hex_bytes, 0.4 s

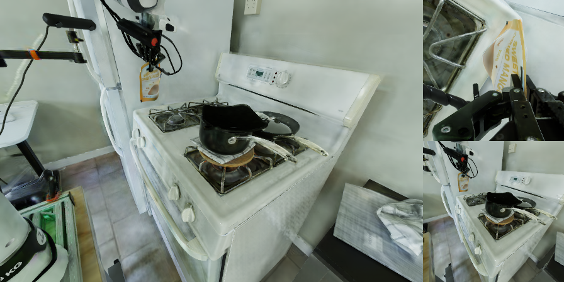R -264 126 792, -25 92 29, -87 -35 36, 8. Camera 349, 2 52 85, 100 -4 0

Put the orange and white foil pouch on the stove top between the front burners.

88D5AB6D08C5853854FFF
